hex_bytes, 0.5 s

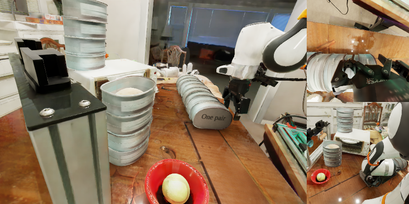R 362 292 550, 9 100 0, 3 0 -100, 88. Camera 363, 4 44 90, 100 -10 0

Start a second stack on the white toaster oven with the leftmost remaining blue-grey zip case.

4B28047C67F87397FB00E
